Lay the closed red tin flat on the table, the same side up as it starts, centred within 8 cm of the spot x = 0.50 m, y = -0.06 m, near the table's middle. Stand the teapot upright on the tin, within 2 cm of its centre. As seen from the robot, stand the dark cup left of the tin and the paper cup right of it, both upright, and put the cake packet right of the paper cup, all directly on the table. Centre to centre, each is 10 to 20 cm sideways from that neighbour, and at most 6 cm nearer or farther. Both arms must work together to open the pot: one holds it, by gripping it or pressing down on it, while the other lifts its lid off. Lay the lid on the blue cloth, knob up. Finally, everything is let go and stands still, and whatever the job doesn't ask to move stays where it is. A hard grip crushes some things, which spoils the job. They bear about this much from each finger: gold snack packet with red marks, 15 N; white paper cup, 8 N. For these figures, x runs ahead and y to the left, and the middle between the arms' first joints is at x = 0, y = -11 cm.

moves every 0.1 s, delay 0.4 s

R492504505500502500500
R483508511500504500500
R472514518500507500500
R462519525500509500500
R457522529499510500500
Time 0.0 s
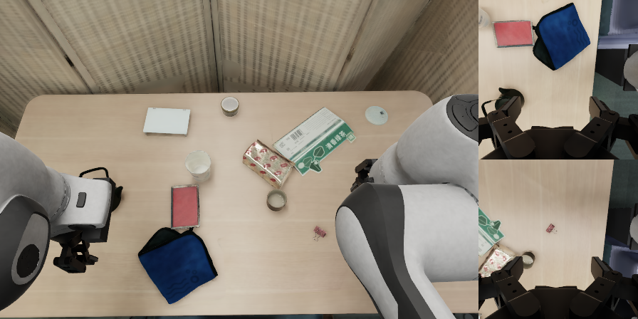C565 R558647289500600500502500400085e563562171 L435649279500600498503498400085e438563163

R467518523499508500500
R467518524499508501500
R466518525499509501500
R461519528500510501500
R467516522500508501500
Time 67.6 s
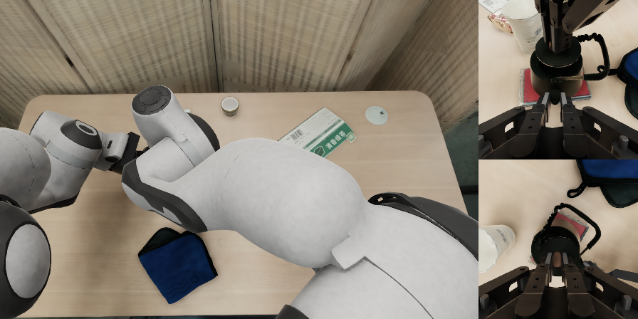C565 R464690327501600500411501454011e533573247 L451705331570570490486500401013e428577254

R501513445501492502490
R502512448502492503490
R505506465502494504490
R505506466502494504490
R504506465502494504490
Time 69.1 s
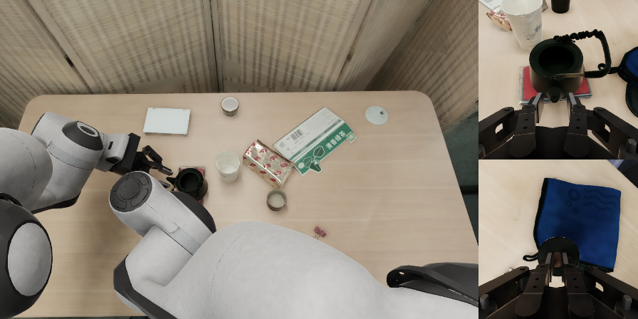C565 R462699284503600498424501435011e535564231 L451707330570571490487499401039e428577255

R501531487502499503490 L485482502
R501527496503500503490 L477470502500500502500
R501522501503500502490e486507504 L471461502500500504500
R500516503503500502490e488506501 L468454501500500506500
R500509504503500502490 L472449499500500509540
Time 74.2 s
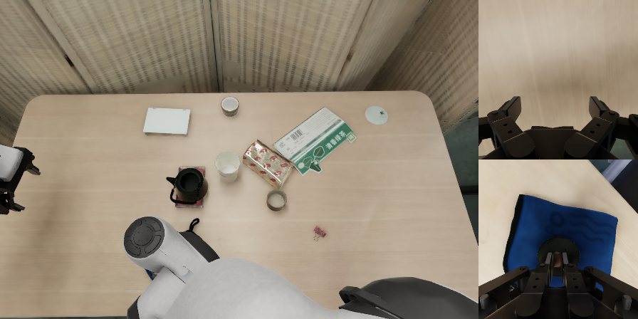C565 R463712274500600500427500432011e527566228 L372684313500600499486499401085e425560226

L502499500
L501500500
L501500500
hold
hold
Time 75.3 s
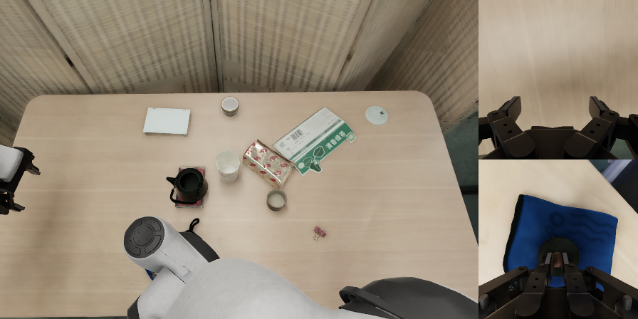C565 R463712274500600499427500432021e527566228 L372683313500600500486500401085e425560226

R495498502
R496498502
R496498503
R497498503
R497498503
R497499503
R498500503
R499500502
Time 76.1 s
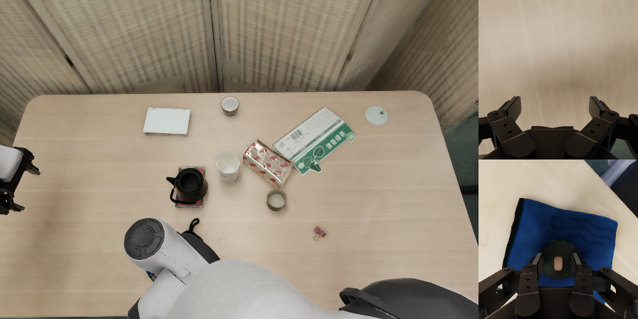C565 R464712273501600499427500431036e527566228 L372683313500600500486500401085e425560226

R500491501
R500481501
R501460501500503499540
R503441500499505499540
R519436507499507498540
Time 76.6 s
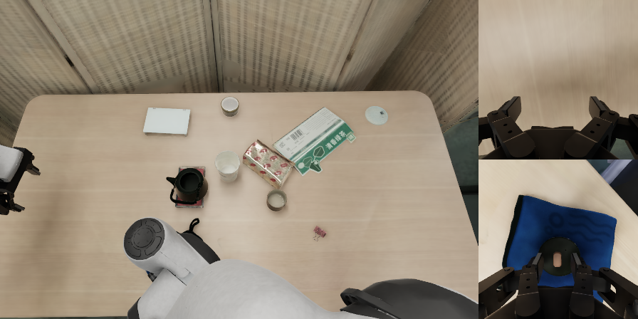C565 R463712274500600500427500431036e529565227 L372683313500600499486499401085e425560226

R534437515499508498537
R546457521499508498528
R554478523500507498519
R556494521499506497510
R545502513499502497500
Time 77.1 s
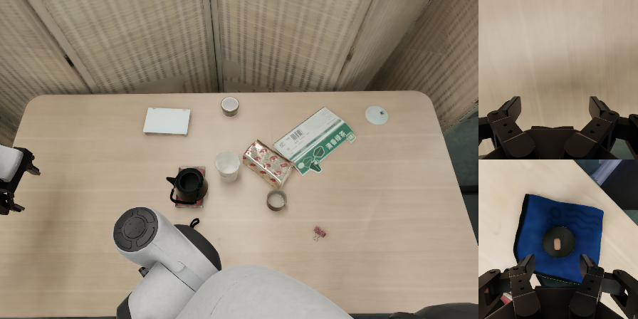C565 R463695276498600500424498435066e537561223 L372683313500600499486499401085e425560226

R543503513499501497500
R542501515499501497500
R546500519500502498500
R539499515
R541499516500501498500
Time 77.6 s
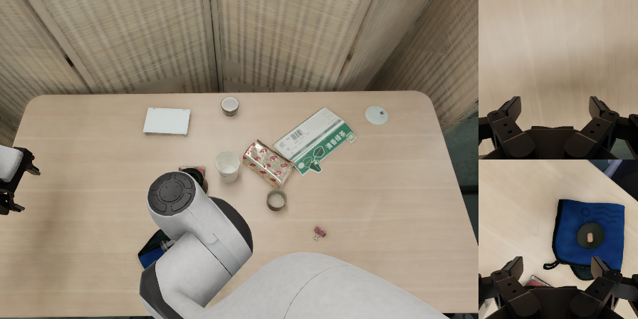C565 R478689286498600500418498443085e547557220 L372683313500600499486499401085e425560226

R541499517500501498500
R545499519500501498500
R538499515
R540499516500500498500
R541499517500501499500
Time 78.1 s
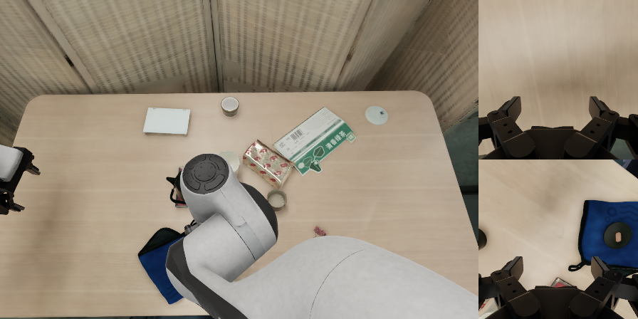C565 R490690294498600500415499447085e550557221 L372683313500600499486499401085e425560226

R545500519500502499500
R537500515
R538500516500501499500
R538500517500501499500
R542500520500501499500
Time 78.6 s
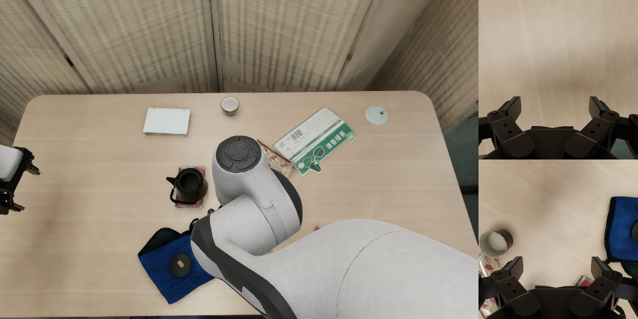C565 R503689303499600500413499451085e553557222 L372683313500600499486499401085e425560226

R535500517
R535506519499501498500
R534513520499502498500
R535519522499502498500
R527518519
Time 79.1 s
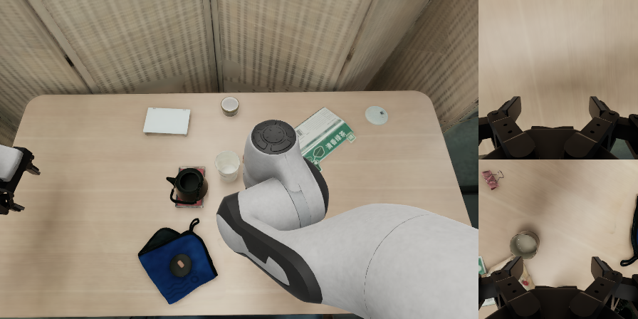C565 R516689310498600500411499455085e555557223 L372683313500600499486499401085e425560226

R517524514499501499500
R508526510
R503528507499501500500
R502527506
R502524505
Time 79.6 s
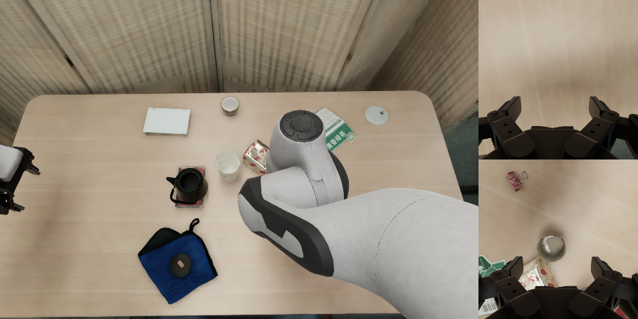C565 R527693315500600500409500459085e554558227 L372683313500600499486499401085e425560226

R501520505
R500514505500500500500
R499513505
R499513504
R499514504
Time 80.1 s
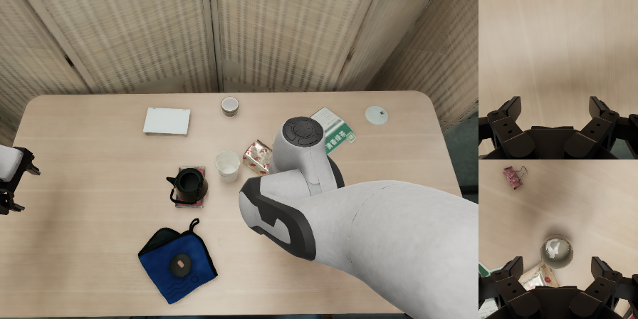C565 R528700316500600500408500461085e550560232 L372683313500600499486499401085e425560226

R499515503
R499513503
R500510503
R500507504
R500505504
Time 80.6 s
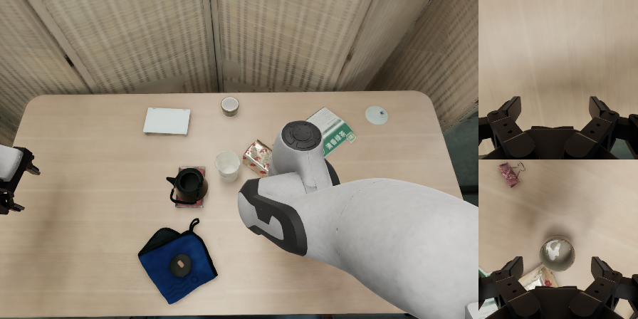C565 R528703316500600500408500462085e548561234 L372683313500600499486499401085e425560226

R500505504
R500505503
R500505503
R500504502
R500503502
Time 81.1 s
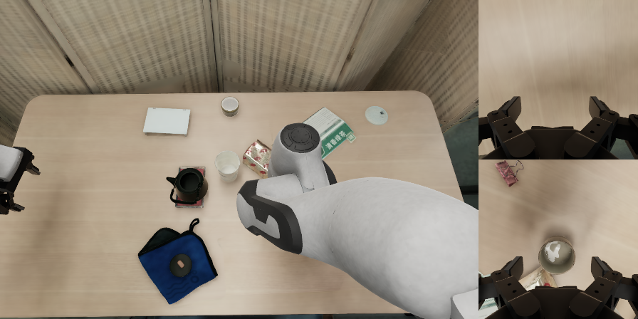C565 R528704316500600500408500462085e547562235 L372683313500600499486499401085e425560226

hold
hold
hold
hold
hold
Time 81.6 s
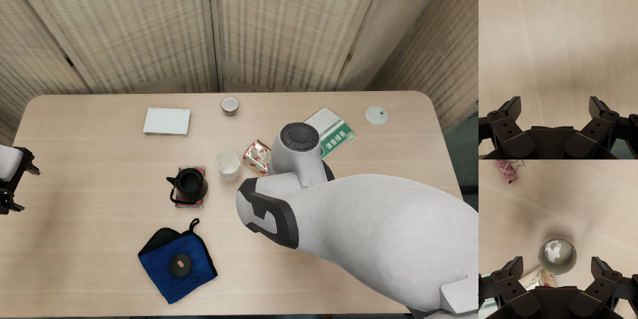C565 R528706317500600500408500461085e546562237 L372683313500600499486499401085e425560226

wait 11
R499505500
R498511501
R499512501
R500517501
R501519500
R501520500
R501519500
R501516501
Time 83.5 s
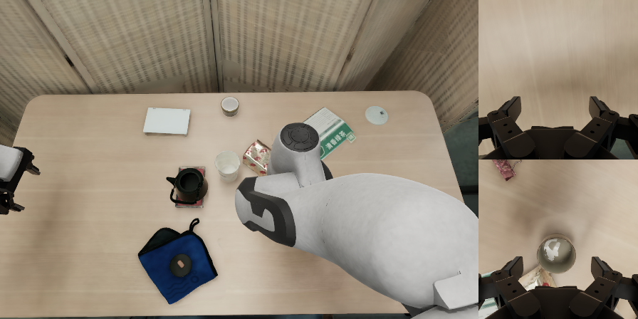C565 R527707318499600500408499461085e545563238 L372683313500600499486499401085e425560226

R501515500
R501515500
R501515499
R501513499
R500510499
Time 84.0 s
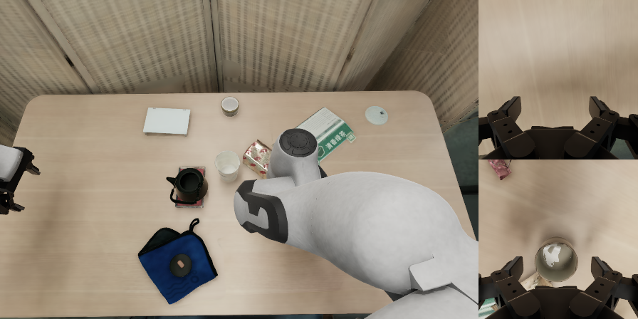C565 R528712317499600500408499461085e543565240 L372683313500600499486499401085e425560226

R500508500
R500506500
R500506500
R500506500
R500506500
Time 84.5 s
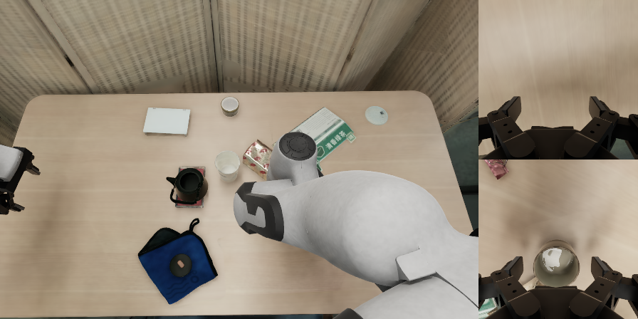C565 R528714317499600500408499461085e542566242 L372683313500600499486499401085e425560226

R500504501
R500502501
hold
R500499502
R500499502
hold
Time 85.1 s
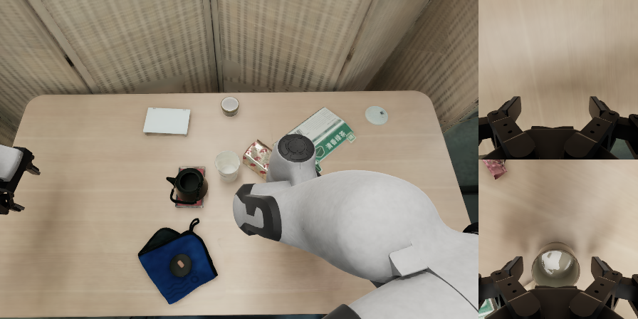C565 R528716316500600500408500461085e542566243 L372683313500600499486499401085e425560226

hold
hold
hold
hold
R500500499500500500460
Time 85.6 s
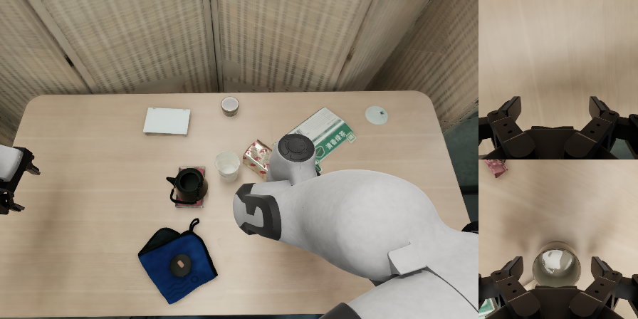C565 R528715317500600500408500461085e542567243 L372683313500600499486499401085e425560226

R500500500500500500460
R500500500500500500461
R500500500500500500470
R500500500500500500480
R500500500500500500489
R500500499500500500489
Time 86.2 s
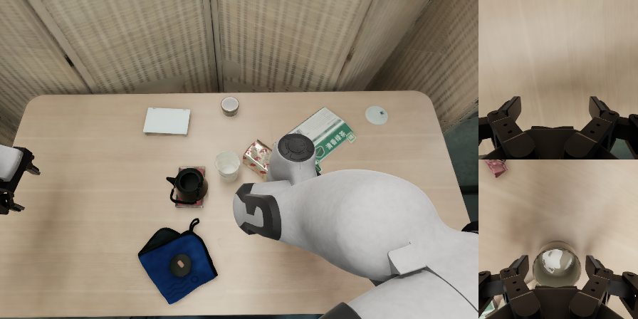C565 R528715317500600500408500461062e542567243 L372683313500600499486499401085e425560226

R500500499500500500489
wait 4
R500490499
R500479499
R500456499500497500490
R500434499499495499490
R494418498499494499490
R488411497499495500490
R475431496500496500490
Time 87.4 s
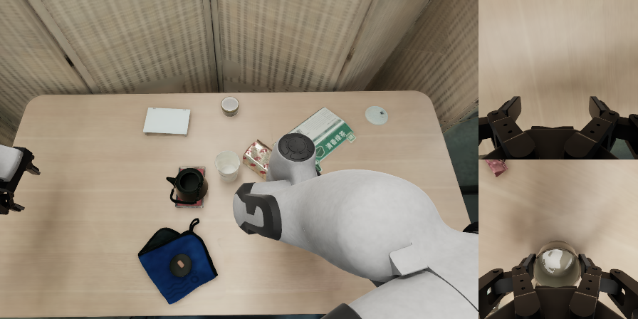C565 R528713317499600501408500460053e544565240 L372683313500600499486499401085e425560226

R466454496
R460475497499498498490
R470490497499499496490
R469496501499499496490
R467499504499499496490
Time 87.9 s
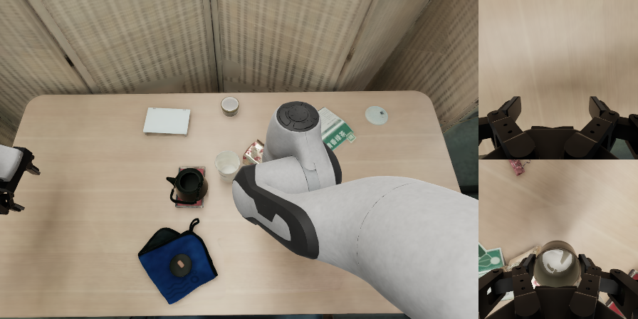C565 R520688319497600501413497451053e552559229 L372683313500600499486499401085e425560226

R462499507499499496490
R469499506499500496490
R465499507499500496490
R463499507498500497490
R458498508498499497490
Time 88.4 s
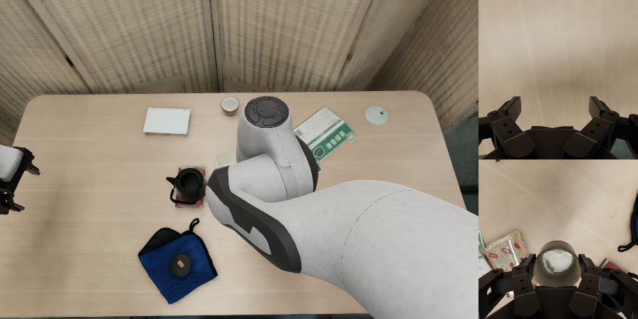C565 R506686318497600501416498447053e549559228 L372683313500600499486499401085e425560226

R466498507
R464499507499500498490
R462499507499500498490
R457499508
R465498507499501498490
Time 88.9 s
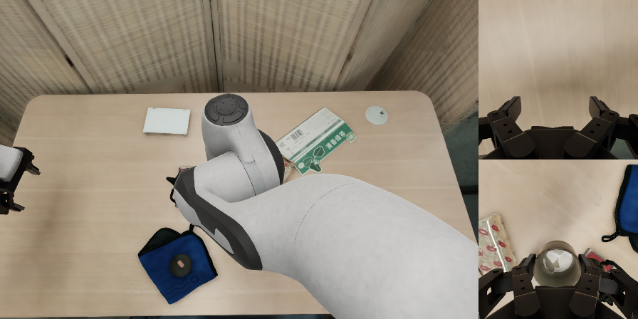C565 R491686319498600501418499442053e542561231 L372683313500600499486499401085e425560226

R463498507499501498490
R461498508499500498490
R457498508499500498490
R465498507499501497490
R463498508499501497490
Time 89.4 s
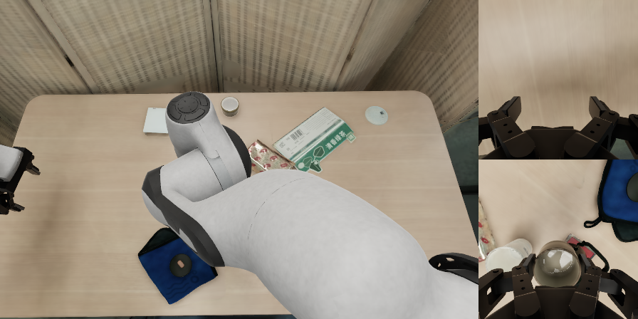C565 R477686320498600501421499439053e536565234 L372683313500600499486499401085e425560226

R461498509499500497490
R456498510499500498490
R464498509
R463498509499501498490
R461498509499500497490
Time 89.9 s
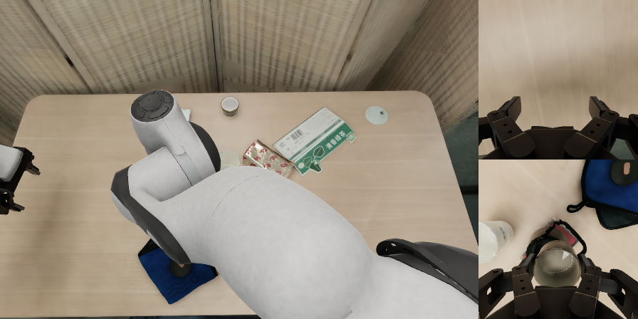C565 R463686321498600501424499435053e529569237 L372683313500600499486499401085e425560226

R456497510
R464497509500501497490
R462502510500501497490
R462506510500500497490
R458509511500500497490
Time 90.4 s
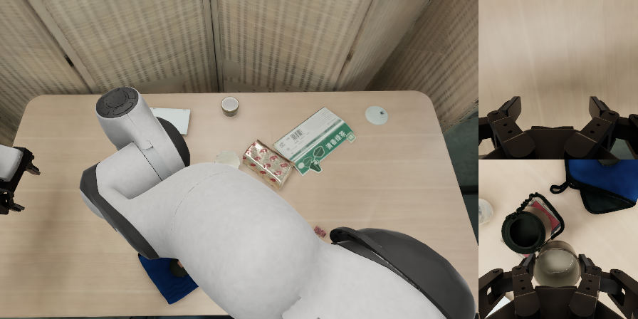C565 R448687322498600500427498432053e522575241 L372683313500600499486499401085e425560226

R467507510
R477519509500501497490
R487529507500500497490
R493539506500500497490
R495531506
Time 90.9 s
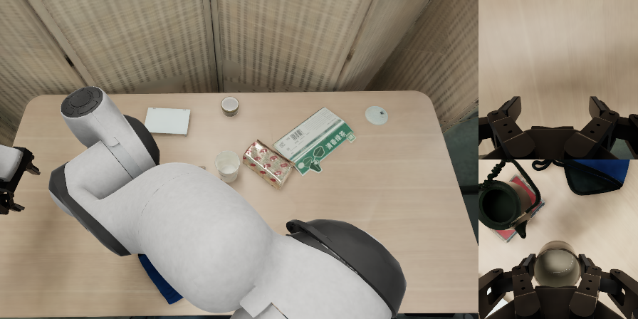C565 R433689323498600499430498428053e514583245 L372683313500600499486499401085e425560226

R496530507502499499490
R497525508
R498522508502498500490
R499519507
R499514507
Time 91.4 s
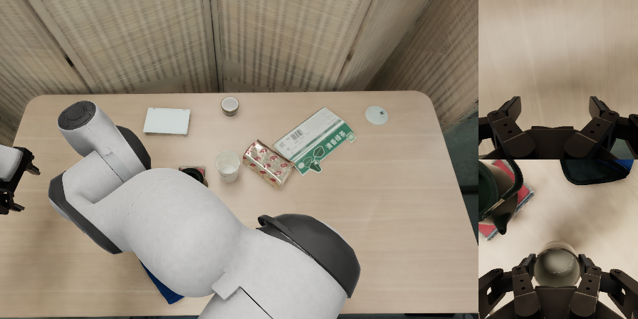C565 R430702323500600498431499427053e509591248 L372683313500600499486499401085e425560226

R498511507
R498508507
R498506507
R498506507
R498504507
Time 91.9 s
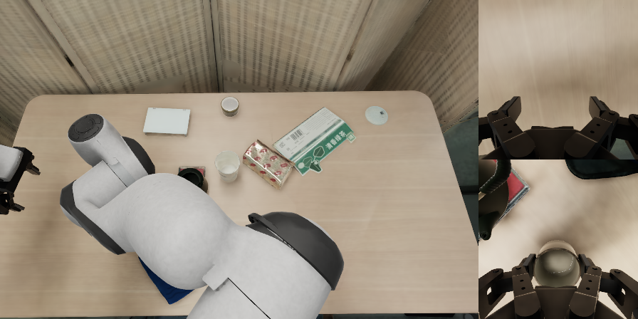C565 R430711323501600498432499426053e507595249 L372683313500600499486499401085e425560226

R498504507
R498505507
R498503507
R498501507
R498499507
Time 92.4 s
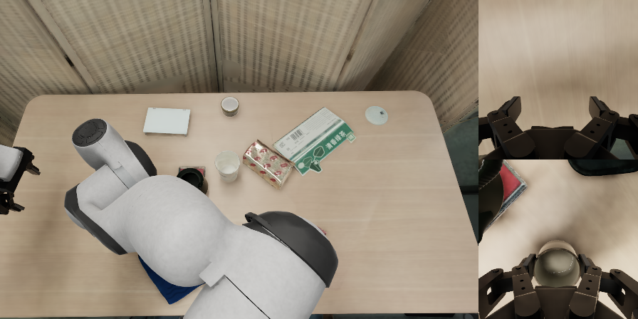C565 R430714322501600498433499426053e506597250 L372683313500600499486499401085e425560226

R498499507
R499499506
R500499505
R500499503
hold
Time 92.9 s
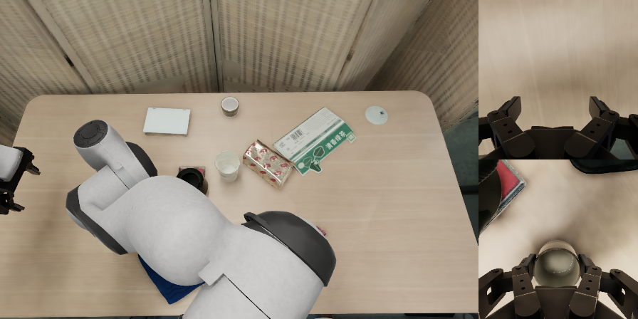C565 R430715323500600499433499426053e506598250 L372683313500600499486499401085e425560226

hold
hold
hold
R501499499501499500532
R501499499501499500532
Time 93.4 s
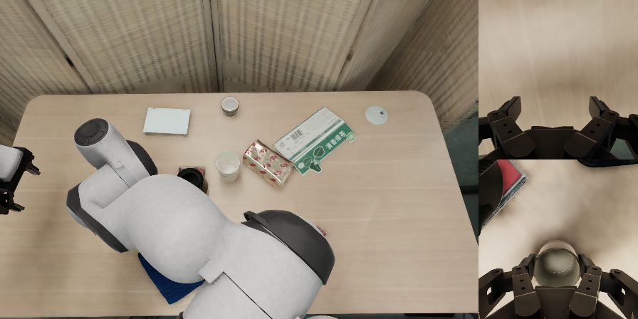C565 R429715324500600499432499426053e506598251 L372683313500600499486499401085e425560226

R502499499501499500531
R503500499500499499521
R503500499500500499512
R503500498
R502500498
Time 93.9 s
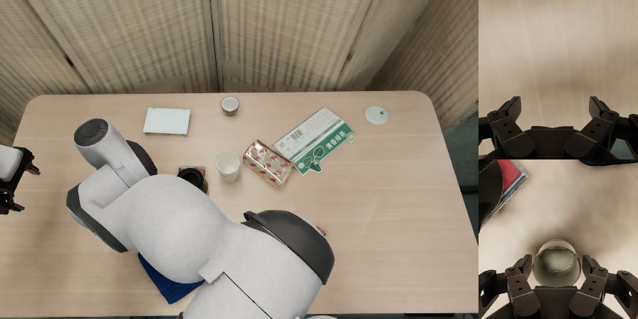C565 R429715325499600500433499426073e506598251 L372683313500600499486499401085e425560226

R502500498
R502500498
R502499498
R501499499
R501499499
R501498499
R501498499
R501498499
R502495498
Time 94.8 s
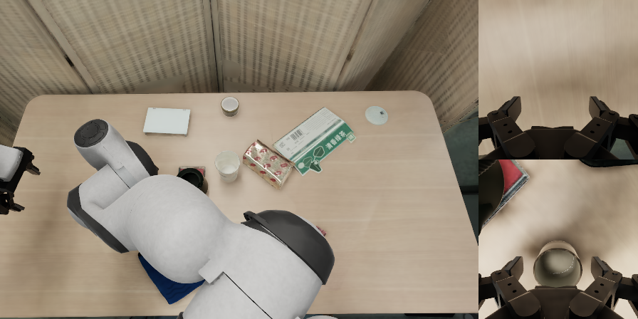C565 R430715324500600500433500426085e506598251 L372683313500600499486499401085e425560226

R504493496
R504482496
R503472497
R502453497
R502437497
R503426496
R505421495
R512434483
R518450471
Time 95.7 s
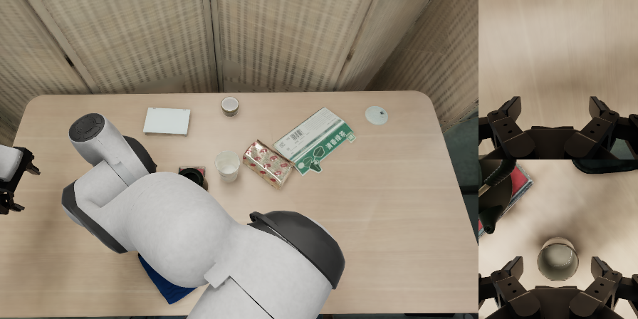C565 R430705324499600500433500425085e509592248 L372683313500600499486499401085e425560226

R519474470
R517491473
R514500480
R510504487
R507503492
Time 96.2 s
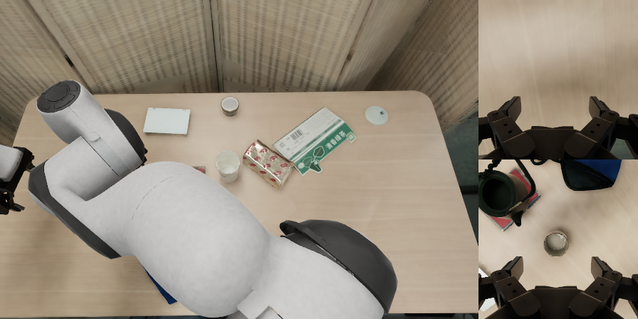C565 R432680320499600500434499425085e515581243 L372683313500600499486499401085e425560226

R503501497
hold
R499499502
R498500503
R498500503
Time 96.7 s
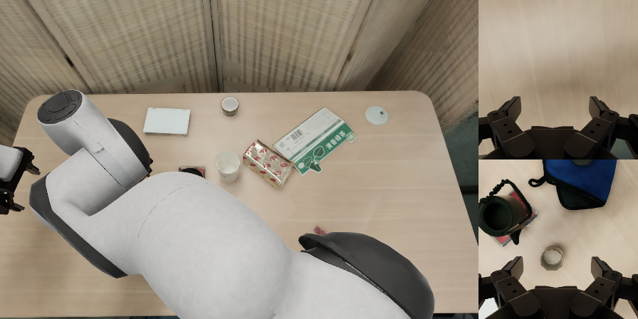C565 R436681314501600498434499425085e518576239 L372683313500600499486499401085e425560226

R499500503
hold
hold
hold
hold
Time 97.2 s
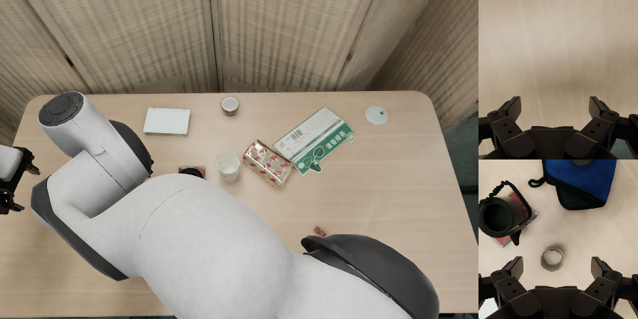C565 R436681314500600499433500426085e519575239 L372683313500600499486499401085e425560226

hold
hold
hold
hold
hold
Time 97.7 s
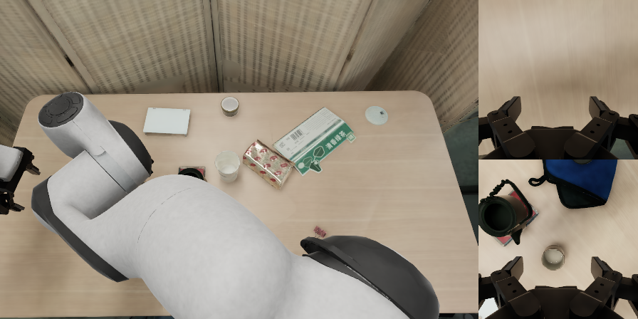C565 R436680314500600500433500426085e519575238 L372683313500600499486499401085e425560226

hold
hold
hold
hold
hold
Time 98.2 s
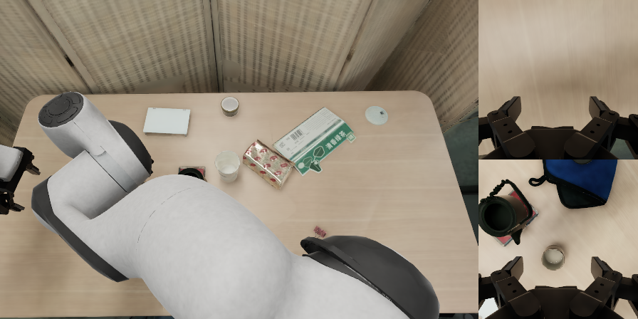C565 R436680314500600500433500426085e519575238 L372683313500600499486499401085e425560226

hold
hold
hold
hold
hold
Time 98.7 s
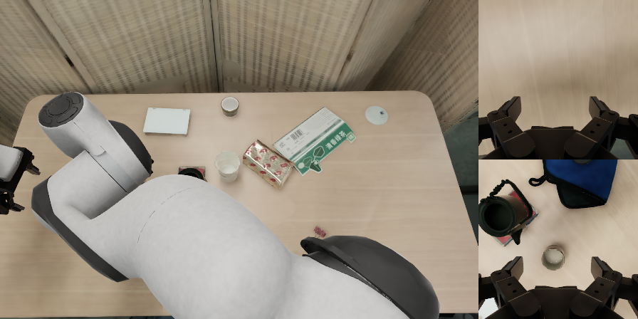C565 R436680314500600500433500426085e519575238 L372683313500600499486499401085e425560226

done
